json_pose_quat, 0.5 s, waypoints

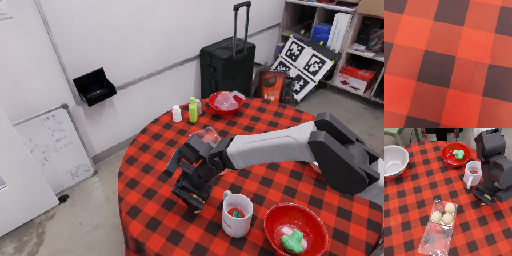R 554 198 32, 43 25 -87, 49 -87 -1, 61. Camera 196 496 699, 60 -50 -63, -67 -74 -5
{"arm": {"position": [0.554, 0.198, 0.032], "rotation": [0.069, -0.935, -0.243, -0.247], "gripper": 0.061}}

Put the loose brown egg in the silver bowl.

{"arm": {"position": [0.552, 0.188, 0.067], "rotation": [0.066, -0.938, -0.232, -0.250], "gripper": 0.056}}
